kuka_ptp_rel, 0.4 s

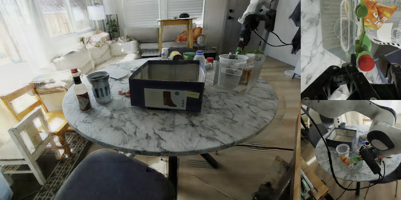R joints -33 41 -24 -83 38 85 -64, 450 -379 154, 3 63 -77, 3 77 63, 42. Camera 245 569 339, 59 -64 -49, -76 -65 -6

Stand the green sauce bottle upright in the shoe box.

PTP_REL {A1 0.13, A2 -0.44, A3 -0.01, A4 -0.46, A5 -0.08, A6 0.30, A7 -0.15}
GRIP(37.7)
